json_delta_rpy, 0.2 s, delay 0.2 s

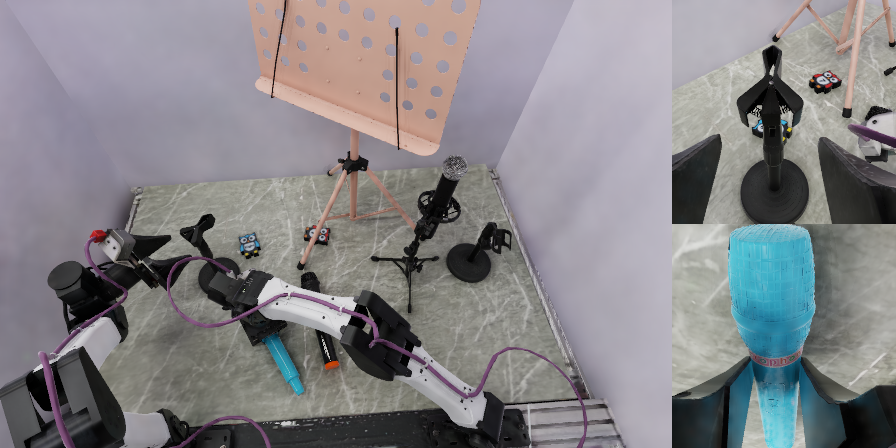R 230 133 28, 19 10 -98, 47 -88 0, 33. L 368 312 218, 73 -69 0, -69 -73 0, 72. Camera -84 -25 924, 57 -2 -82, -6 -100 -2

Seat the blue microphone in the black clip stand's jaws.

{"right": {"position": {"x": 3.8, "y": 0.4, "z": 16.2}, "rotation": {"roll": 0.8, "pitch": -0.4, "yaw": -0.2}, "grip": 0.00}, "left": {"grip": 0.84}}
